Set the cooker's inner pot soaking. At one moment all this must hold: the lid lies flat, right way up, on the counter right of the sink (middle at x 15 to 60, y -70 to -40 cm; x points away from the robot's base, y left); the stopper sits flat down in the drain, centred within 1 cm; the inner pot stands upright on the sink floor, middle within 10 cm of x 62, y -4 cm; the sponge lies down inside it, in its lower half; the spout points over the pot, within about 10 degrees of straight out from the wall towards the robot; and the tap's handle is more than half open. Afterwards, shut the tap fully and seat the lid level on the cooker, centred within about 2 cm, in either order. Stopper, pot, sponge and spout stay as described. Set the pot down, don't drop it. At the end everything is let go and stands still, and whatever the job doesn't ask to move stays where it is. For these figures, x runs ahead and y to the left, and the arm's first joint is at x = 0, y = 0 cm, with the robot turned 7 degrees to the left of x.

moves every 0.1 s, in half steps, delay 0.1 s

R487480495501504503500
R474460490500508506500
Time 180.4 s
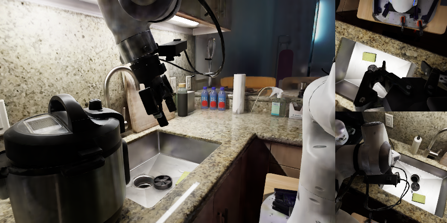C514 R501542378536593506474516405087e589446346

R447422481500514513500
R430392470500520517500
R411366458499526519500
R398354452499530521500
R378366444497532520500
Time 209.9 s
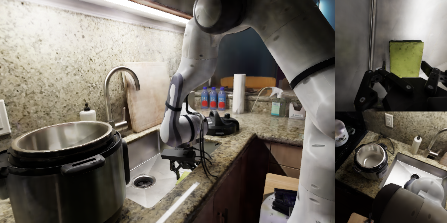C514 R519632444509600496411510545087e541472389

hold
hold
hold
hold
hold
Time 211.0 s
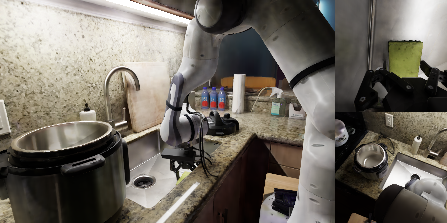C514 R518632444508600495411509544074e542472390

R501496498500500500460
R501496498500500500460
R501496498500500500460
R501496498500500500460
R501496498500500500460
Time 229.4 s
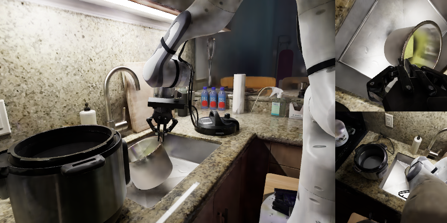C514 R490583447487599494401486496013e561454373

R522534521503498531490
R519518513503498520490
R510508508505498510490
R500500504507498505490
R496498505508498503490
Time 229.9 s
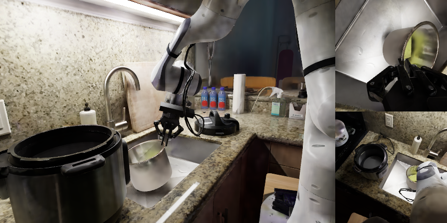C514 R493588450472596492404472497012e561454376

R497498503506498502490
R500498504506498502490
R500498504
R503498503
R504496501
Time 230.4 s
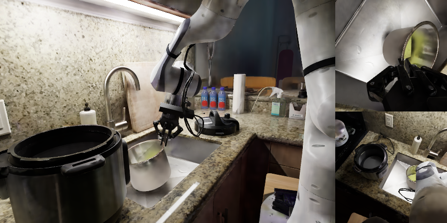C514 R492588450472596494404471496012e561454376

R502496501
R503496499
R503496499
R503496499
R501496498
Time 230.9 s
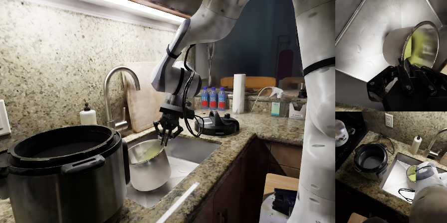C514 R493588450472596495404471496012e561454375

hold
R498496499
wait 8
R511508500
R519516501
R529524502
R538530501
R542538501
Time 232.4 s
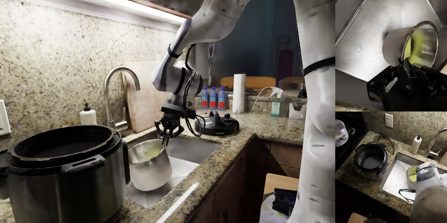C514 R494588451471595494405471495012e561454376

R542542501
R540544500
R537546499
R532546499
R527548502
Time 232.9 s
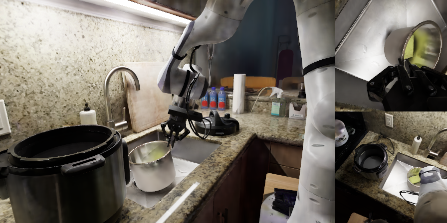C514 R500592451470595494405469495013e562454376

R525548503
R525550503
R518546503
R515540501
R510536502
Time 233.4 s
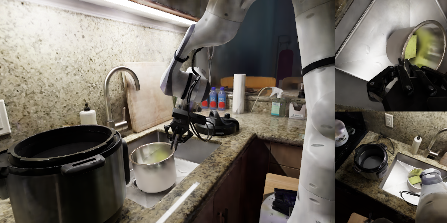C514 R503594451469595494405469496013e562455377

R506532500
R506532500
R506532500
R504528500
R503522499
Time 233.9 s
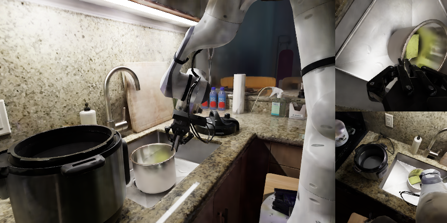C514 R504597451471595494405470496013e561455378

R500512500
R499504502
R501504503
R501504503
R501504503498500499527
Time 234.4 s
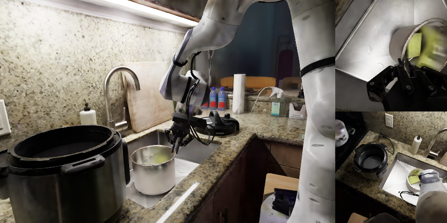C514 R504598451471596495404471495013e560456379

R501502503498500499527
R501500503498500499526
R497492503500500500517
R493460506501500503507
R493434506
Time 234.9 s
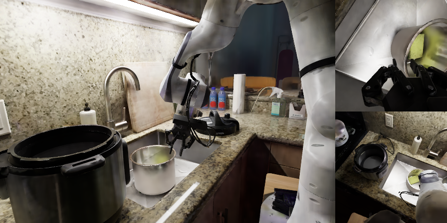C514 R505600450472596494404472495040e560456379

R489396513499504504531
R487362517494508504531
R478348530477530511528
R470346542461548518518
R466358558451562522508
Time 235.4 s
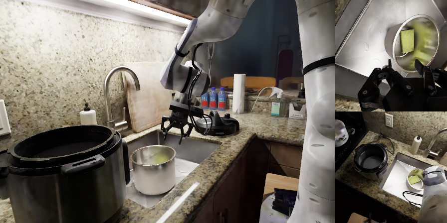C514 R501586455468595493405469503067e564454377

R460370573446568525500
R454378579443572526500
R448384583442572525500
R445388586440572525500
R444390588440570525500
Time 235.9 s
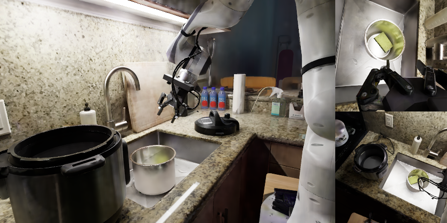C514 R494564469447583483424462553070e567454380

R444388588440570525500
R446386589440568525500
R445386586440568525500
R445384586437568526500
R441392589442562523500
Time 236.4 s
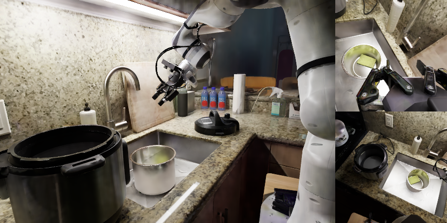C514 R483546486426566487463477590070e564458388

R439400590447556521500
R430414598463536514500
R421424605476520508500
R424440596485508505500
R431454583489502502500
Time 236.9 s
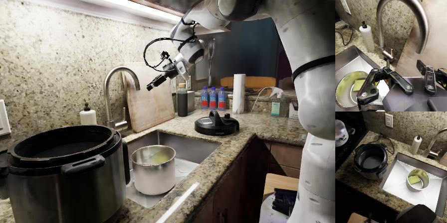C514 R472532504417556497493496600070e560464394

R455468554490498503500
R474472531491498501500
R490472511493498502500
R496466500493498502500
R498464493492498504500
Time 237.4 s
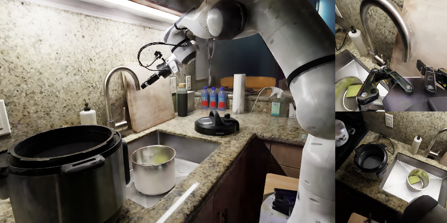C514 R465532513417556497494497600070e556473403

R497464490492498504500
R501470492493498502500
R500482494
R502492494
R502500494
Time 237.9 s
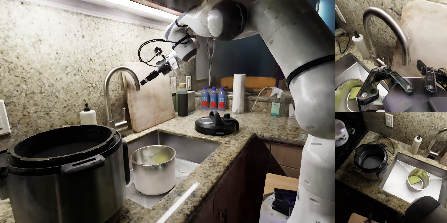C514 R464527513416554494493500600070e556473403

R501504496
R503504497
R503504497
R503504497
R503504497
R503504497
R503504497
R503504497
R501502496
R501502498
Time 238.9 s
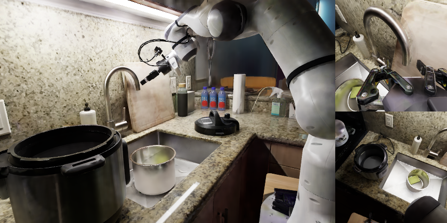C514 R465528513416555494493501600070e556473403

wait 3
R486498497
R474498495
R466498489
R464498489
R467498492
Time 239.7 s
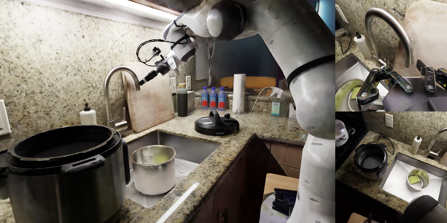C514 R462528510417555492492502600070e555473403

R472498496
R477498498
R479498494
R491498484
R504498472
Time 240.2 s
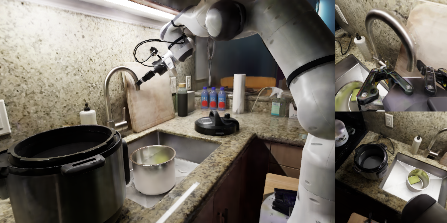C514 R460528510417555493492501600070e555473402

R521498450
R532498431
R538498408
R539498389
R537498366
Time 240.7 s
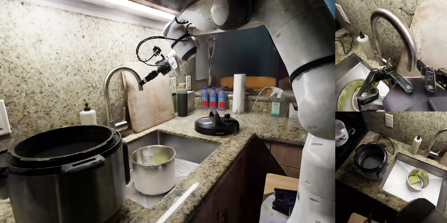C514 R465528504417555494494502600070e558466396

R531498347
R518498332504502501500
R507498321503506499500
R494498325504514495500
R493496335505520493500
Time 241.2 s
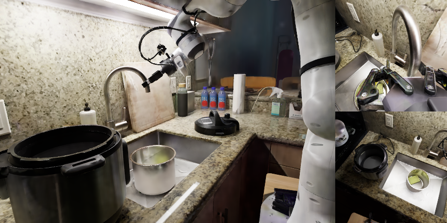C514 R470528482417556496497502600070e568454380

R488496353503524492500
R485494369503526492500
R479492390500526494500
R475492407500526494500
R474490431500524496500
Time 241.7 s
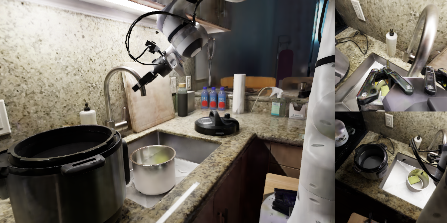C514 R464529454421561508510500599070e579447362

R476490449501520498500
R491490473500514500500
R503490491500510500500
R532494501501508503500
R554498503501508503500
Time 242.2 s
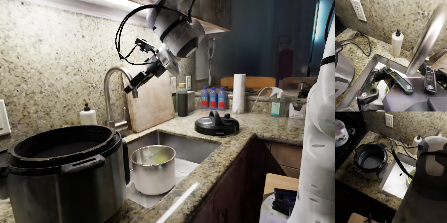C514 R461529446423563512516500599070e582446358

R579502510504506501500
R596504518506502502500
R595506548523486500500
R588508569537468497500
R576510594551452493500
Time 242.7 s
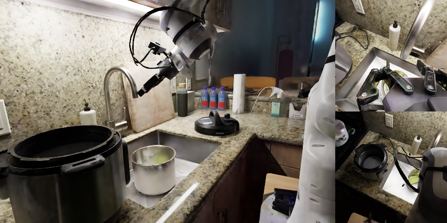C514 R474532448424563514514495599070e587446355

R568514615559444490500
R543520627566438488474
R516524634567438486474
R475530631569436487477
R445534625569436485487
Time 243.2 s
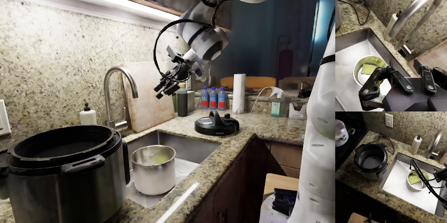C514 R487535463423563510478459589051e585446361

R414538617569436485500
R394540612569436485500
R374542611555450489500
R357544609541462492500
R347548603525478495500
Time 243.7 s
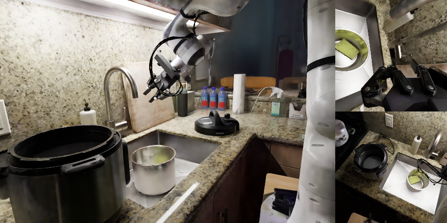C514 R471542478426567507444434550044e566453376

R343550602515488499500
R362544590510494502500
R382536582508498503500
R420520566
R449506551502502505500
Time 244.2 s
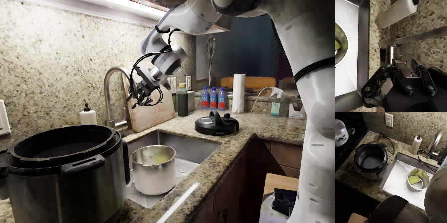C514 R451550487428569506439433542044e552463386

R470498540502504505500
R480492531500504504500
R484492526500504504500
R487494525
R490498522
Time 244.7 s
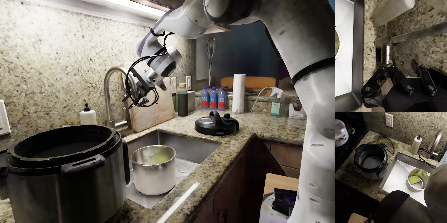C514 R447550491428569506440432542044e549467389

R494502517
R496502511
R499500504
hold
R501498496
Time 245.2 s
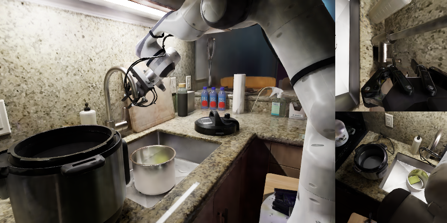C514 R446551494427568508441432543044e547469391

R501498496
R501498496
R501498496
R495516496499498502500
R487532495500498504500
R477550500
R467562503
R467556507
